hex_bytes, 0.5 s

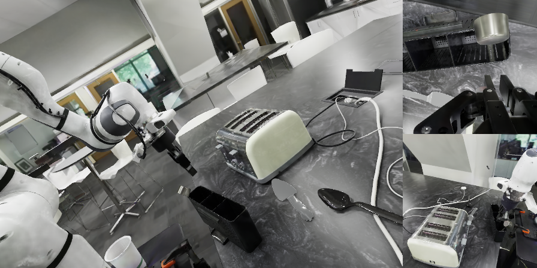R -218 323 724, 18 98 -4, -38 11 92, 15. Camera 505, -17 30 94, 87 49 0

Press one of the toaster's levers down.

57387F86F79C743808FFD
